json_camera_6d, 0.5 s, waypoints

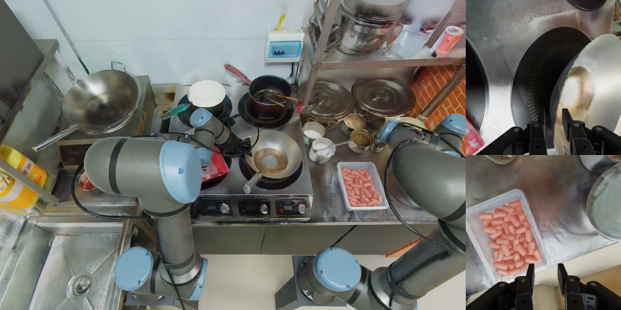R 690 78 1069, 2 56 83, 94 28 -21, 35. L 60 0 1143, 58 40 71, 81 -39 -44, 26. Camera 1183, -2 -55 -84
{"right": {"position": [0.690, 0.078, 1.069], "rotation": [0.350, -0.782, 0.515, 0.937, 0.282, -0.207], "gripper": 0.035}, "left": {"position": [0.060, 0.000, 1.143], "rotation": [-0.097, -0.827, 0.554, 0.807, -0.391, -0.442], "gripper": 0.026}}

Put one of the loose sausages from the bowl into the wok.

{"right": {"position": [0.690, 0.078, 1.069], "rotation": [0.351, -0.781, 0.516, 0.936, 0.284, -0.207], "gripper": 0.035}, "left": {"position": [-0.037, -0.025, 1.017], "rotation": [-0.051, -0.826, 0.561, 0.861, -0.321, -0.395], "gripper": 0.026}}
